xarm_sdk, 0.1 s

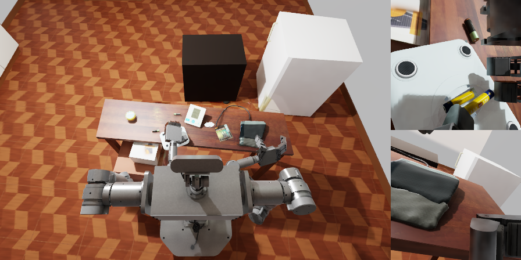R 361 -437 116, 94 -2 -35, 12 95 27, 123, tips -60 -29 152, -103 -170 146, -78 -189 142, -6 -90 64. L 451 145 34, 9 16 -98, 90 41 15, 34, tips -57 86 125, -63 133 123, -34 142 123, -11 105 32. Camera -151 7 1247, 46 -1 -89, -1 -100 0
right.set_servo_cartesian([361.0, -436.7, 115.8, 142.6, 63.6, 138.2])
right.set_gripper_position(843)
right.move_thumb(-60.4, -29.0, 151.9)
right.move_index(-102.9, -169.6, 146.1)
right.move_middle(-77.8, -189.1, 142.4)
right.move_ring(-5.6, -89.9, 63.8)
left.set_servo_cartesian([451.0, 145.1, 34.4, 171.6, -6.3, 115.3])
left.set_gripper_position(223)
left.move_thumb(-56.8, 86.2, 125.0)
left.move_index(-63.4, 132.6, 123.3)
left.move_middle(-34.1, 141.6, 123.3)
left.move_ring(-11.2, 105.0, 32.2)

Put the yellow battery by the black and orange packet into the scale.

right.set_servo_cartesian([360.8, -436.8, 115.7, 142.6, 63.6, 138.1])
right.set_gripper_position(844)
right.move_thumb(-60.4, -28.3, 152.0)
right.move_index(-103.0, -169.8, 146.0)
left.set_servo_cartesian([451.0, 145.0, 33.9, 171.5, -6.3, 115.3])
left.set_gripper_position(213)
left.move_thumb(-56.8, 85.8, 125.3)
left.move_index(-63.4, 132.7, 123.3)
left.move_middle(-33.9, 141.1, 123.1)
left.move_ring(-11.2, 105.0, 32.3)
